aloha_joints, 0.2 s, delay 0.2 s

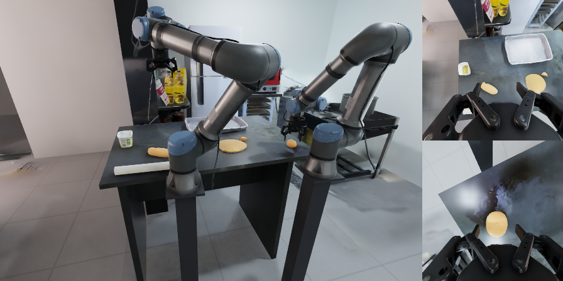R joints -72 -82 -148 -40 90 215, 320 -365 36, 0 -1 -100, 31 95 0, 87. L joints -44 -55 -110 -86 71 41, 375 396 428, 46 -1 -89, 0 -100 1, 88. Camera -791 354 573, 90 -16 -40, -18 -98 0
[-0.775, -0.954, -1.918, -1.493, 1.231, 0.714, 1.00, -1.250, -1.424, -2.586, -0.706, 1.567, 3.761, 0.99]

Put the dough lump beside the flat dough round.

[-0.775, -0.954, -1.918, -1.493, 1.231, 0.714, 1.00, -1.250, -1.488, -2.611, -0.618, 1.567, 3.761, 0.53]
